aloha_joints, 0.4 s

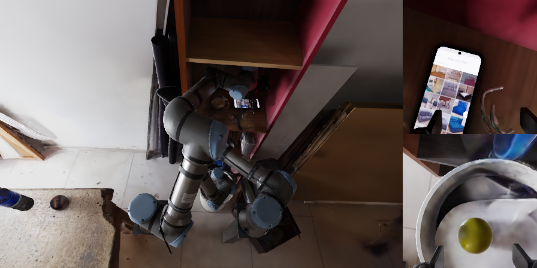R joints -39 -185 -118 38 85 41, 337 -84 -343, 14 2 -99, 17 -99 0, 79. L joints -116 -128 -69 -63 80 44, 622 -258 260, 8 -23 -97, -95 -31 0, 87. Camera -164 28 1165, 53 0 -85, 3 -100 2
[-2.026, -2.233, -1.199, -1.104, 1.399, 0.774, 0.99, -0.676, -3.223, -2.052, 0.669, 1.481, 0.713, 0.90]

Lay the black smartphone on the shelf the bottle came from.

[-2.045, -2.136, -1.369, -0.963, 1.405, 0.577, 1.00, -0.676, -3.223, -2.052, 0.669, 1.481, 0.713, 0.90]
